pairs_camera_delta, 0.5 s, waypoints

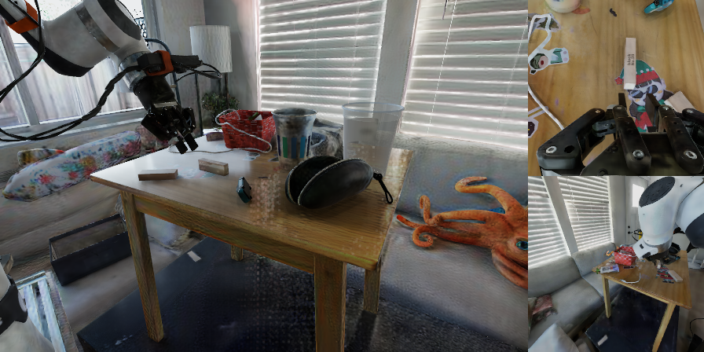R -173 -68 643, 53 85 -1, -52 31 -80, 29. Camera 230, -2 -92 -38

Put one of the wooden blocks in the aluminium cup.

position x=+7 y=-12 z=-8 rotation rx=-0.2 ry=+3.1 rz=-1.5 grip=-1
